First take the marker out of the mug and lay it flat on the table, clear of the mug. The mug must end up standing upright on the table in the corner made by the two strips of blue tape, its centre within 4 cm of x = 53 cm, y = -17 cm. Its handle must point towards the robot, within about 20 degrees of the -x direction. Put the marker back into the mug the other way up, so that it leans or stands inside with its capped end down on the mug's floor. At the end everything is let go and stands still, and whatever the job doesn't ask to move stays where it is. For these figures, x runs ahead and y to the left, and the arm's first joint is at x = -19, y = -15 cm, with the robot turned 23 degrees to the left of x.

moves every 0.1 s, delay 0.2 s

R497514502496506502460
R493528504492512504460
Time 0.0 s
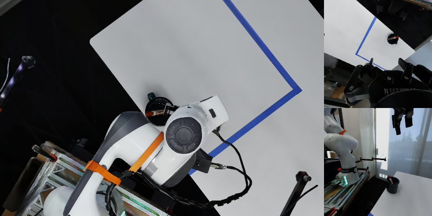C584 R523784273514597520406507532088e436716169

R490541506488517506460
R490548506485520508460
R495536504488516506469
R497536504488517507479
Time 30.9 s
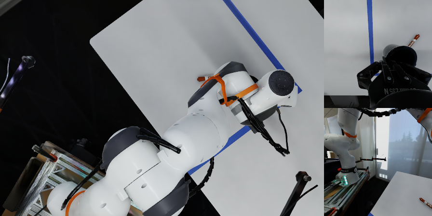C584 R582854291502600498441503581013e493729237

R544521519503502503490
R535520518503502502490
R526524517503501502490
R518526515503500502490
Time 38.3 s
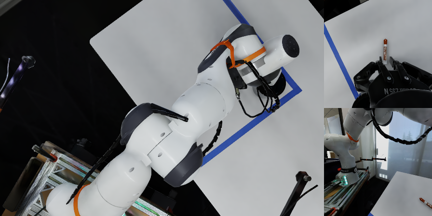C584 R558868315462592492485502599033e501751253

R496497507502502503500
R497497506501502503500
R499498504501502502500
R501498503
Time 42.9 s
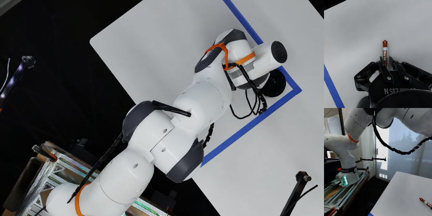C584 R552881316460591495487500599025e501755255

R500501501500500500483
R500501501500500500483
R501501500500500500483
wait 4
R501483500500501498490
R502465500500501495490
R510445499501501487490
R516430496501502480490
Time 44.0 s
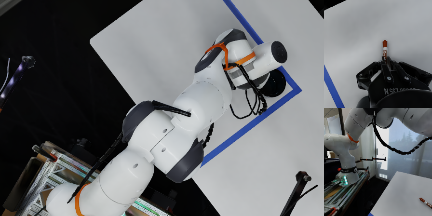C584 R552880316460592495487500599017e501753254

R525427489501503475490
R530430483500503473490
R538441478500504472490
R544451476500504472490
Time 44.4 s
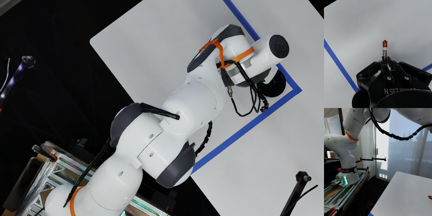C584 R561864319478598499488498599017e494743252

R543464477500503475490
R541472480500503478490
R537478483499503481490
R538481485499502481490
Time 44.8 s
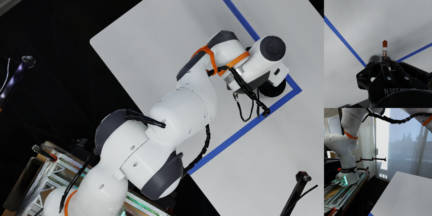C584 R576849315506600502491498600017e488733247

R538483487499502481490
R535484489500502483490
R525488491500502487490
R522491493499502489490
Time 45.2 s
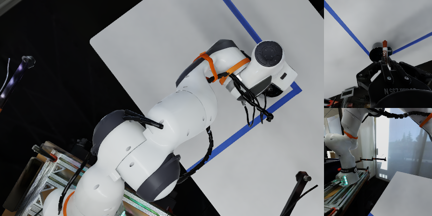C584 R590844312525597503493499600017e486732247

R520494494499501490490
R519496495499501491490
R517498496499501492490
R514499496498501493490
